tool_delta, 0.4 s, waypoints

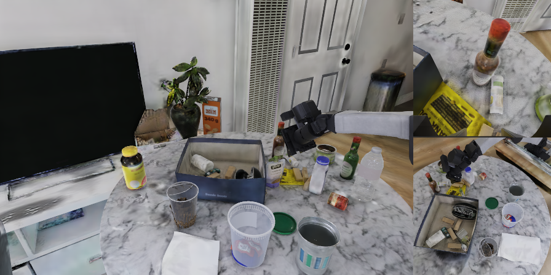R 334 487 819, -11 66 74, 94 -17 29, 49. Camera 588, -1 45 89, 100 3 0

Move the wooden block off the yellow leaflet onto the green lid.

R450498545499494495501
